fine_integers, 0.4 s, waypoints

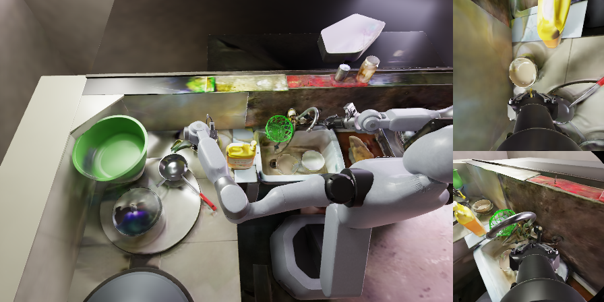R 490 85 356, 50 50 -71, 71 -71 1, 0. L 391 740 329, 38 15 -91, -92 -5 -39, 6. Camera -320 594 1486, 50 -1 -87, -3 -100 0
48964,8461,35592,-24580,-10248,-10224,0,39052,73967,32878,-20182,18678,-2486,598

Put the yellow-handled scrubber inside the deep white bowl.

48968,8449,35605,-24577,-10234,-10219,0,50034,66379,32888,-25609,17861,-4704,0
